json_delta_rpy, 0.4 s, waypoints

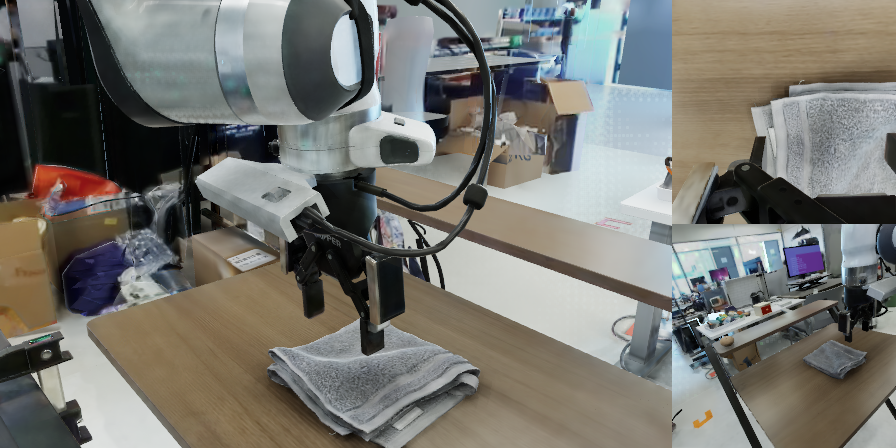R 572 -6 103, 5 -1 -100, 1 100 -1, 85. Camera 252 -398 395, 59 73 -34, 78 -62 0

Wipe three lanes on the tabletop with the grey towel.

{"arm": {"position": {"x": 18.6, "y": 10.1, "z": -3.3}, "rotation": {"roll": 0.7, "pitch": -1.8, "yaw": 3.0}, "grip": 0.95}}
